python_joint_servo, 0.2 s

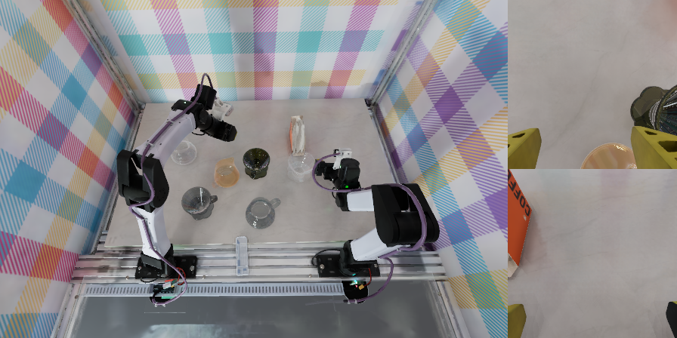R joints 1 90 20 42 2 5, 377 -305 55, 88 -3 -47, -6 -100 -4, 93. L joints -18 115 103 -51 13 6, 457 114 148, 35 -35 -87, -49 -86 15, 59. Camera -108 1 854, 50 1 -87, -1 -100 -1
right.servo_j([0.025, 1.566, 0.358, 0.732, 0.043, 0.086])
right.gripper.move(0.093)
left.servo_j([-0.322, 2.005, 1.806, -0.888, 0.229, 0.106])
left.gripper.move(0.059)

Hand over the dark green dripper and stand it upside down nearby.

left.servo_j([-0.388, 2.213, 2.091, -1.258, 0.439, 0.228])
left.gripper.move(0.058)
